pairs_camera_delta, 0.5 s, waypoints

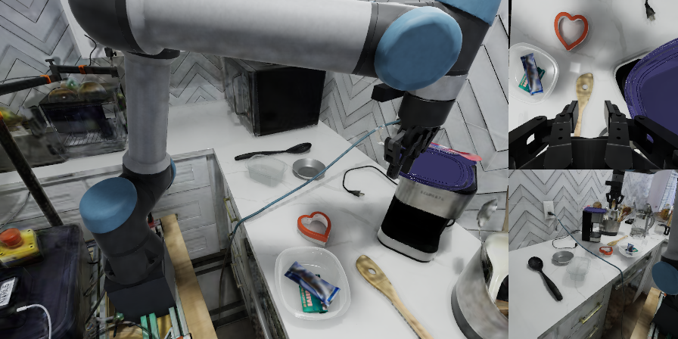R 302 -5 516, 2 81 59, 87 -30 39, 32. Camera 603, -1 -81 -58

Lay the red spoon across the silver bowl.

position x=+162 y=-99 z=+88 rotation rx=-0.5 ry=-9.6 rz=-6.6 grip=-1
